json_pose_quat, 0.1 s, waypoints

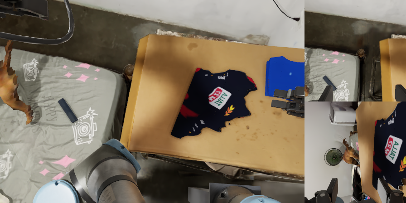R 317 -314 179, 27 90 -33, -10 -32 -94, 60. L 373 292 424, 48 -1 -88, -2 -100 0, 88. Camera 77 0 762, 34 6 -94, 7 -100 -4
{"right": {"position": [0.317, -0.314, 0.179], "rotation": [0.571, -0.808, 0.122, -0.083], "gripper": 0.060}, "left": {"position": [0.373, 0.292, 0.424], "rotation": [0.004, 0.969, -0.010, 0.246], "gripper": 0.088}}

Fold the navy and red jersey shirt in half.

{"right": {"position": [0.317, -0.320, 0.192], "rotation": [0.563, -0.813, 0.123, -0.082]}}
